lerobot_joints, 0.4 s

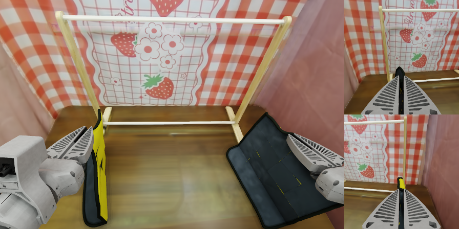R joints -83 -17 29 -147 25 -67 15, 422 -330 242, 93 12 -34, 13 -99 0, 9. L joints 76 5 -3 -155 -16 79 8, 433 210 254, 94 -6 -34, -6 -100 0, 9. Camera 173 18 609, 67 -5 -74, -2 -100 4
{"right_j1.pos": -83.4, "right_j2.pos": -16.9, "right_j3.pos": 28.8, "right_j4.pos": -146.6, "right_j5.pos": 25.0, "right_j6.pos": -67.1, "right_j7.pos": 14.7, "right_grip.pos": 8, "left_j1.pos": 76.1, "left_j2.pos": 5.2, "left_j3.pos": -2.6, "left_j4.pos": -155.3, "left_j5.pos": -15.6, "left_j6.pos": 79.1, "left_j7.pos": 8.3, "left_grip.pos": 7}

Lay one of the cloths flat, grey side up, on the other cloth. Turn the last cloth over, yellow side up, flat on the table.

{"right_j1.pos": -81.8, "right_j2.pos": -17.1, "right_j3.pos": 29.3, "right_j4.pos": -147.7, "right_j5.pos": 26.0, "right_j6.pos": -69.7, "right_j7.pos": 14.2, "right_grip.pos": 0, "left_j1.pos": 76.1, "left_j2.pos": 5.2, "left_j3.pos": -2.6, "left_j4.pos": -155.3, "left_j5.pos": -15.7, "left_j6.pos": 79.1, "left_j7.pos": 8.2, "left_grip.pos": 0}
